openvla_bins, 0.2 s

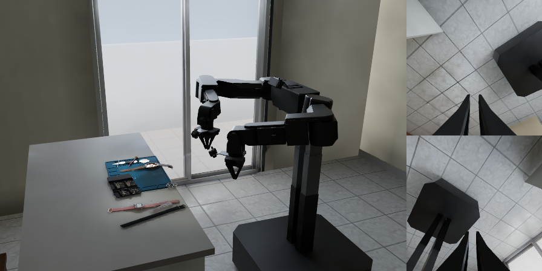R 19 53 1900, 1 94 34, -80 -20 56, 9. L 125 158 1609, 1 94 34, 28 -33 90, 10. Base. Camera 805, 0 -94 -34

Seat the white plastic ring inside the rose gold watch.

128 128 128 128 128 128 25 128 128 128 128 128 128 27 136 128 128
